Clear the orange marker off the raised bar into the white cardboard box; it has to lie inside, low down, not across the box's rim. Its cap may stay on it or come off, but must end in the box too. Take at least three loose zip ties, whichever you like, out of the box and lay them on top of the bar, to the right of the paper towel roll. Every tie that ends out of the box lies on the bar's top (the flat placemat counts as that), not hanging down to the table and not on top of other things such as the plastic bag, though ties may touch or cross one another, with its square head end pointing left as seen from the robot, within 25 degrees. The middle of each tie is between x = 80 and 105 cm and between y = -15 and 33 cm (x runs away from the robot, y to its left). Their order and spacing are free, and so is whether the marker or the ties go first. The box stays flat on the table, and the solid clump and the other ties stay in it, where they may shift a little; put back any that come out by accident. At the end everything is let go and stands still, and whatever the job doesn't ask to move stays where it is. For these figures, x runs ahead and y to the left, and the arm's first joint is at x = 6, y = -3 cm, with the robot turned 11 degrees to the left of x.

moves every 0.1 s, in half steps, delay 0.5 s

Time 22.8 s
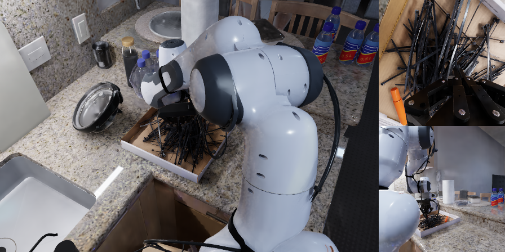C545 R488701446500600501400500493003e525576349

R494420487493498504497
R495452488493496504497
R494476490491496505497
R494490490491496505497
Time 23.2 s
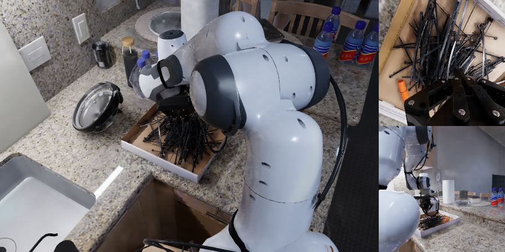C545 R488689445501600503400501495003e525573344

R493494493490496506497
R493494493493496507497
R493494493493496507497
R495494497494496505497
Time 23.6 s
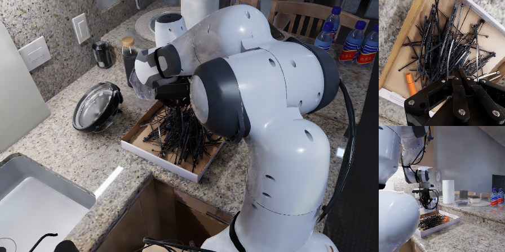C545 R489682445502600503400502495003e526571339

R496496498496498504497
R496498501
hold
R497504503
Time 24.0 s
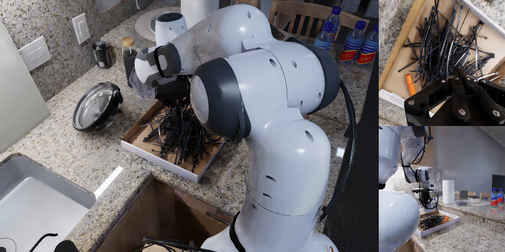C545 R488682444500600501400500494003e526570339

R499504501
R500504503
R500504503
hold
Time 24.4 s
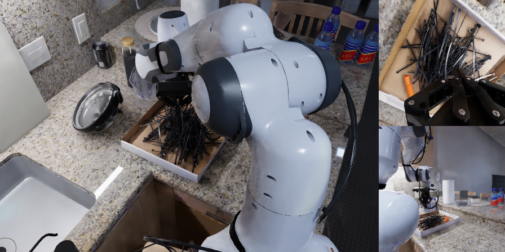C545 R488681443499600500400499493003e526570339

hold
hold
hold
hold
R517496507501496499497
